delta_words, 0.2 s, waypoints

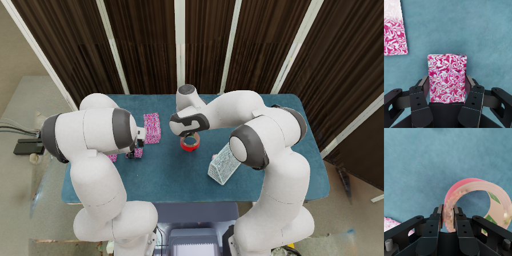R -8 1018 644, -1 100 0, 56 0 -83, 14. L -283 1098 571, 0 100 -1, 5 -1 -100, 53. Camera 1131, 2 83 55, 100 -3 0

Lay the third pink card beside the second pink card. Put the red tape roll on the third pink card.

R left 39 down 5 near 12 ccw 8 tipright 1 close 14 L left 17 down 2 near 16 tipaway 1 open 1
